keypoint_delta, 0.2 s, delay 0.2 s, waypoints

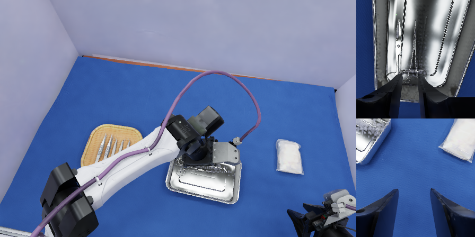R 326 607 38, -26 54 80, 95 0 31, 44. L 61 656 184, 39 92 -4, -9 0 -100, 21. Camera 749, 0 89 45, 100 0 0

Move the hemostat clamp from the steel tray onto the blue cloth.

R499500499506500502497499500 L510519499499498488504499496
